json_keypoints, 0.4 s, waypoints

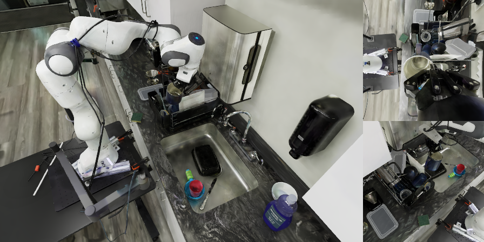R 489 -52 502, 3 35 -94, 100 -10 -1, 6. Camera 8 -813 1172, 37 59 -71, 85 -53 0
{"arm": {"points": [485.7, -93.3, 614.2, 476.0, -50.3, 501.9, 501.7, -52.8, 501.7]}}

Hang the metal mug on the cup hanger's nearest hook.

{"arm": {"points": [485.4, 70.8, 593.2, 480.4, 131.3, 489.2, 500.8, 129.3, 489.1]}}
